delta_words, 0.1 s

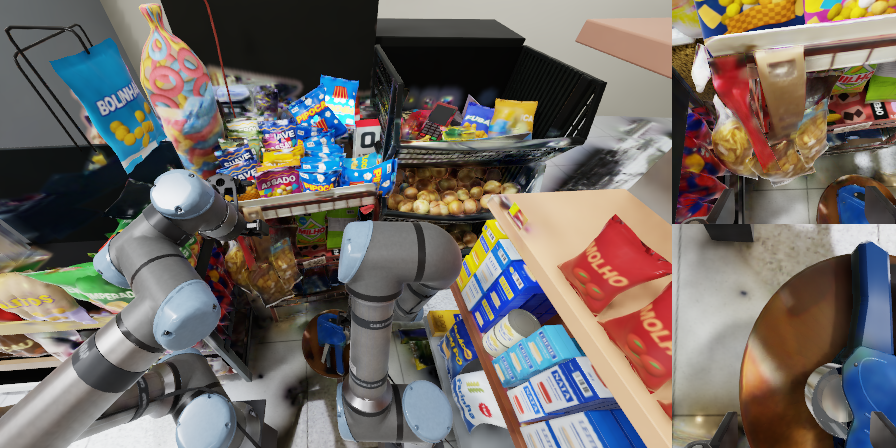R 71 1075 424, -5 98 -19, -99 -6 -8, 88. L -244 527 451, -3 88 48, 100 0 6, 88. Camera 1404, 0 73 68, 100 1 0

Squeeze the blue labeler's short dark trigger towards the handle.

R left 22 down 7 near 18 tipnear 8 tipright 1 close 1
